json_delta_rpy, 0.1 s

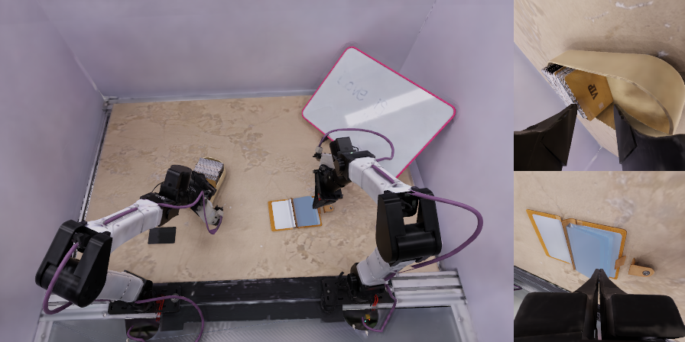R 259 -212 46, 7 38 -92, 7 -92 -38, 0. L 342 159 53, 50 -38 -78, -56 54 -63, 51. Camera -86 -27 938, 47 0 -88, -4 -100 -2

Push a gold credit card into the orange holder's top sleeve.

{"left": {"grip": 0.56}}
